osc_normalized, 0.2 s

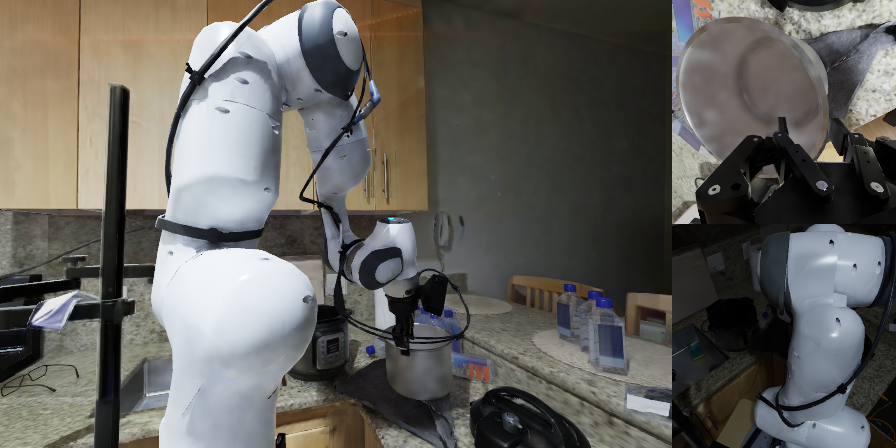R 503 145 190, 35 15 -93, -85 -37 -38, 48. Camera -81 -309 480, 61 79 4, 79 -61 -2

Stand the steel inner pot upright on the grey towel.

[-0.060, -0.031, 0.176, -0.024, 0.057, 0.004, -0.14]
